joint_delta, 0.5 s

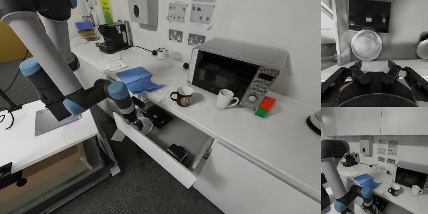R joints -265 -53 118 -155 -81 -83, 224 -510 -84, 17 -1 -99, -3 -100 0, 85. Camera -41 -941 509, 55 48 -68, 66 -75 0

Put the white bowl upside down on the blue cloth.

R593544519410468747499
